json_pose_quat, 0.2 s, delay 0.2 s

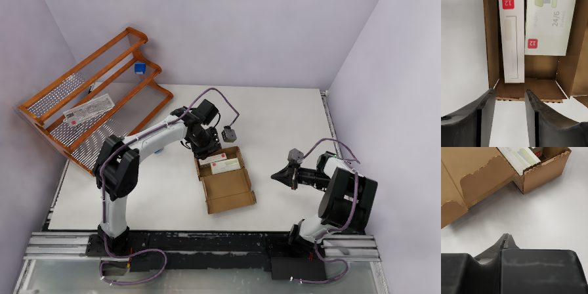R 233 -237 86, 30 91 -29, 95 -31 0, 0. L 319 24 94, 13 -37 -92, -97 -26 -3, 33. Camera -184 1 969, 52 -4 -85, 0 -100 5
{"right": {"position": [0.233, -0.237, 0.086], "rotation": [0.349, -0.652, -0.472, -0.481], "gripper": 0.000}, "left": {"position": [0.319, 0.024, 0.094], "rotation": [0.111, 0.774, -0.600, 0.167], "gripper": 0.033}}

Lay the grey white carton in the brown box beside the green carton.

{"right": {"position": [0.233, -0.236, 0.086], "rotation": [0.349, -0.651, -0.472, -0.481]}, "left": {"position": [0.319, 0.023, 0.090], "rotation": [0.115, 0.774, -0.601, 0.160], "gripper": 0.032}}
